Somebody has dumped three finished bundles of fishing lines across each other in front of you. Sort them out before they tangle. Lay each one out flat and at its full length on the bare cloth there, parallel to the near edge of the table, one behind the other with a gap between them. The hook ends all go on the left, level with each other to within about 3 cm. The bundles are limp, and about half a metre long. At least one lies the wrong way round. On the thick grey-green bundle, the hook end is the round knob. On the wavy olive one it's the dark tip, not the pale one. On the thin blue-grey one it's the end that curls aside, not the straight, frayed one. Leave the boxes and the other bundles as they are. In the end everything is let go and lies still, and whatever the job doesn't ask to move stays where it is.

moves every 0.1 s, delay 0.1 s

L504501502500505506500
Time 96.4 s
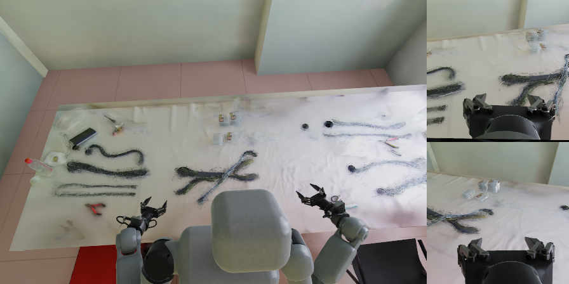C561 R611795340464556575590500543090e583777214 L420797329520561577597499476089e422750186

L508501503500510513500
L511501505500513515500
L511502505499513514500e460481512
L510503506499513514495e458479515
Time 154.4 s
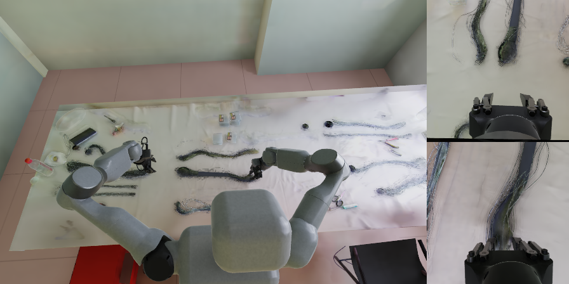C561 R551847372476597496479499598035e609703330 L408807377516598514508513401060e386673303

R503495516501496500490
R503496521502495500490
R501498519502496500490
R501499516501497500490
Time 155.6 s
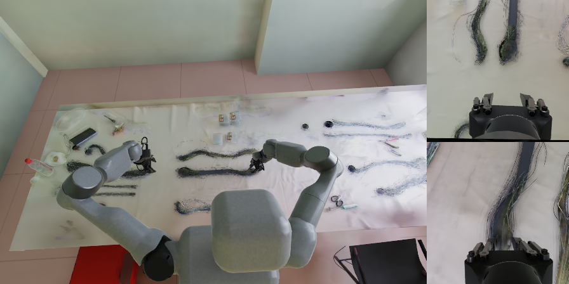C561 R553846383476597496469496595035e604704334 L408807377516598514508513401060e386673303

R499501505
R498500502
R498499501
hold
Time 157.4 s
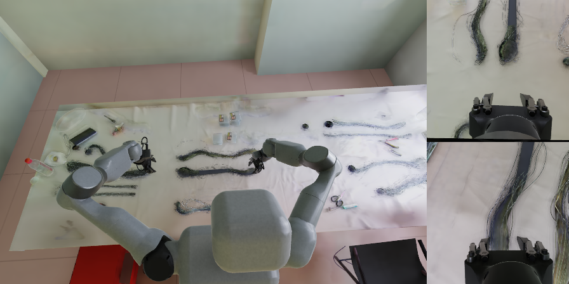C561 R552846385476597496468496595058e604703334 L408807377516598514508513401060e386673303

R501453500
R508440505
R515440504
R526445503
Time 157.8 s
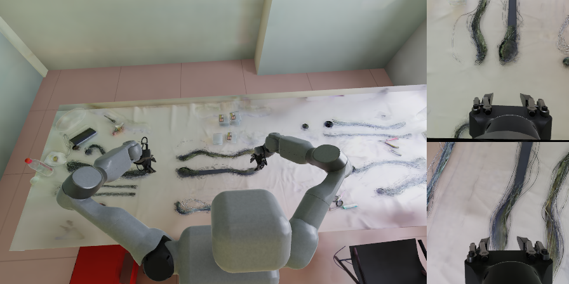C561 R555829384476597495467497595058e609694329 L408807377516598514508513401060e386673303

R531448504
R534450504e526484469
R534450503e525488469
R518468503
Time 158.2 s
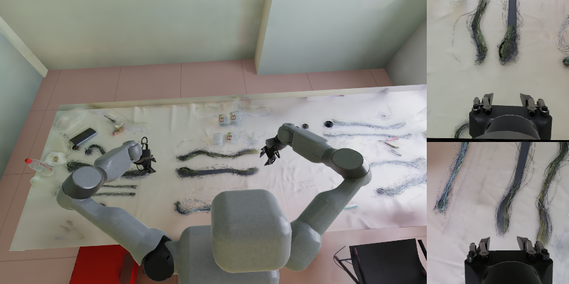C561 R567809385477597495467497594058e618685320 L408807377516598514508513401060e386673303

R505487504
R498499500
R498500499
hold
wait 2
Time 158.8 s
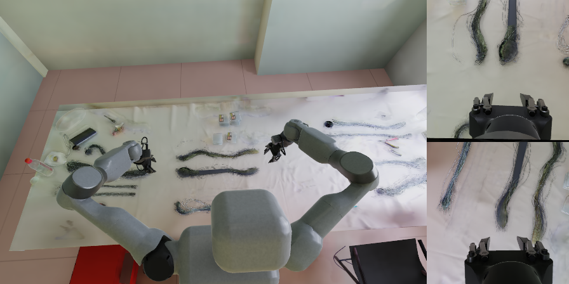C561 R570804386476597496468496595058e621684316 L408807377516598514508513401060e386673303

hold
hold
hold
hold
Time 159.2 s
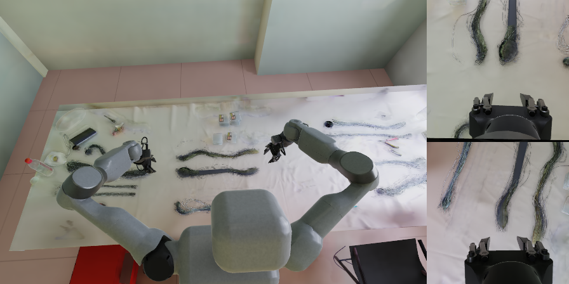C561 R570804385476597496468496595058e621684316 L408807377516598514508513401060e386673303

hold
hold
hold
hold
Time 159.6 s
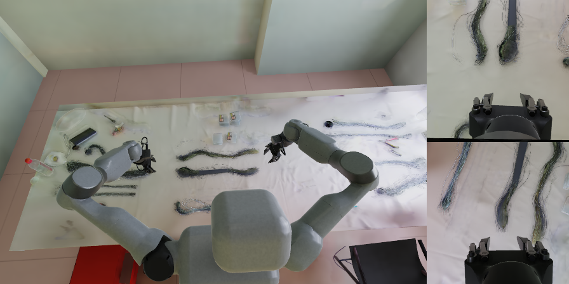C561 R570804385476597496468496595058e621684316 L408807377516598514508513401060e386673303

hold
hold
hold
hold
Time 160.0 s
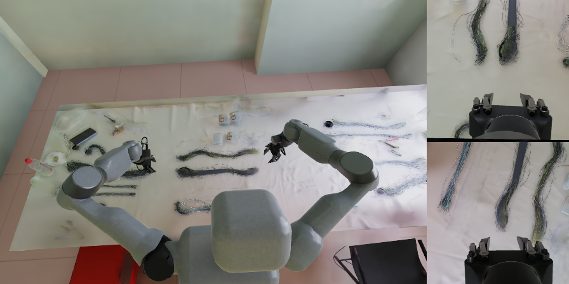C561 R570804385476597496468496595058e621684316 L408807377516598514508513401060e386673303

done
